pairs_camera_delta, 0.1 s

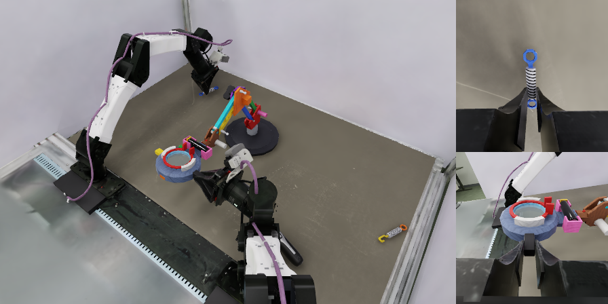R -66 60 753, -76 -55 36, 63 -46 63, 16. L -90 -258 1249, 38 47 80, 58 55 -60, 12. Camera 776, -1 -68 -73

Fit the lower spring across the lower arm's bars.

R: position x=+0 y=-16 z=+2 rotation rx=-0.2 ry=+1.0 rz=+0.9 grip=-16 | L: position x=+12 y=-2 z=-43 rotation rx=-8.3 ry=-0.8 rz=-10.7 grip=-12
